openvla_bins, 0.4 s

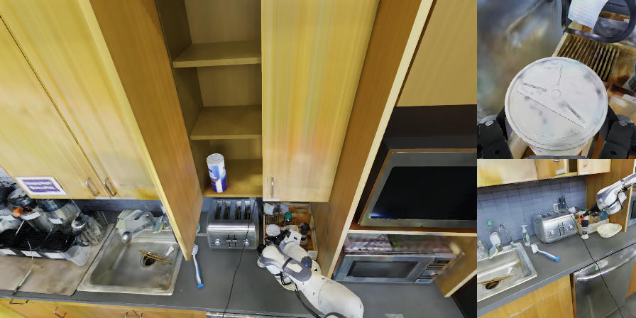R 193 417 1285, -27 -8 96, 93 -27 24, 75. Camera 1286, -7 -79 -61

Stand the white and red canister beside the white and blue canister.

127 114 116 128 127 128 105
